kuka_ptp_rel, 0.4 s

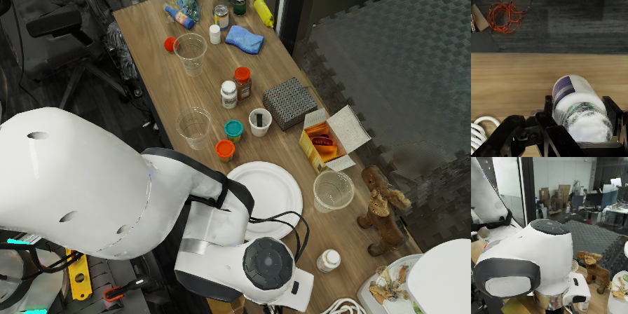R joints -7 23 -16 -138 17 160 -40, 442 -214 90, 0 0 -100, 0 100 0, 48. Camera 364 -270 948, 18 38 -91, 90 -43 0

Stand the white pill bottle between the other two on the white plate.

PTP_REL {A1 0.91, A2 0.31, A3 0.20, A4 0.50, A5 -0.11, A6 -0.18, A7 1.24}
GRIP(7.8)
